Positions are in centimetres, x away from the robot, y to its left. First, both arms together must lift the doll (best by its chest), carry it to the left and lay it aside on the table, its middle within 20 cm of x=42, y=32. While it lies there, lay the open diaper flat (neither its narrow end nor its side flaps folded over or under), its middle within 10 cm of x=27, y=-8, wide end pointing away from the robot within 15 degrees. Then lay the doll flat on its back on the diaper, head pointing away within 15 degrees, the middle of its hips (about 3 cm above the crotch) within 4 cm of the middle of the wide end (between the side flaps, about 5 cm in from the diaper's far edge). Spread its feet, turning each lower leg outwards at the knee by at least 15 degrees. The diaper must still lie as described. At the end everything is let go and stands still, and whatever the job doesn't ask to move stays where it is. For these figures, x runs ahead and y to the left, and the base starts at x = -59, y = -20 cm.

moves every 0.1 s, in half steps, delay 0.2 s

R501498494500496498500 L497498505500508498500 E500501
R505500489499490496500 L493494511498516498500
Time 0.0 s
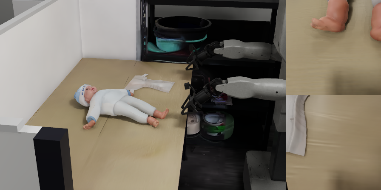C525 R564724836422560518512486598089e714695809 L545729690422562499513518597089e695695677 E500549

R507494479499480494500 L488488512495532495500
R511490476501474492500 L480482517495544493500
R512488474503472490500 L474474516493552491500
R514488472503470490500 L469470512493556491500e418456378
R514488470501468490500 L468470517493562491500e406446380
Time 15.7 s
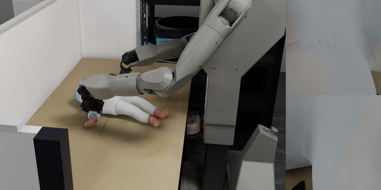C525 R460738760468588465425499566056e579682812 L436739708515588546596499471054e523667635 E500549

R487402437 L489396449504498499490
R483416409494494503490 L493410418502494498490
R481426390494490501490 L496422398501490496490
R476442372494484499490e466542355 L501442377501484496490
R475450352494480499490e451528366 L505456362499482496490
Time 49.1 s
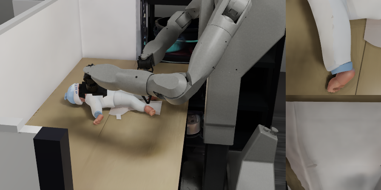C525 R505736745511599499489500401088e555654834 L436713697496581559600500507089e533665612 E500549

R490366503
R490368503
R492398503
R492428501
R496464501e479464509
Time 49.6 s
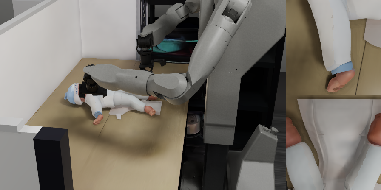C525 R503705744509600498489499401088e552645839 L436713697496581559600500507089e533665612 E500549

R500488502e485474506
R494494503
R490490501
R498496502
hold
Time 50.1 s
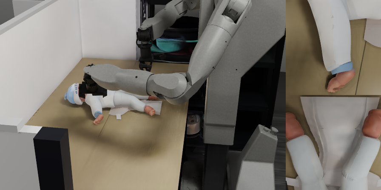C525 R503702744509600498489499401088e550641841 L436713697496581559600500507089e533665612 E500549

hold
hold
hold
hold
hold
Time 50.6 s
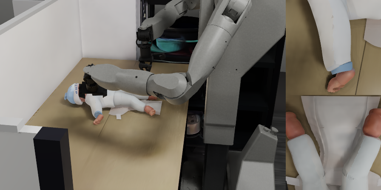C525 R503701745509600498489499401088e549640841 L436713697496581559600500507089e533665612 E500549

hold
hold
hold
hold
hold
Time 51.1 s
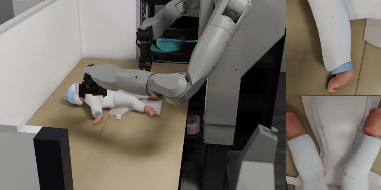C525 R503701745509600498489499401088e549640841 L436713697496581559600500507089e533665612 E500549

hold
hold
hold
hold
hold
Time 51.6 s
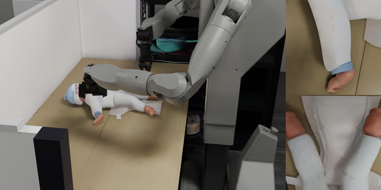C525 R503701745509600498489499401088e549640841 L436713697496581559600500507089e533665612 E500549

done
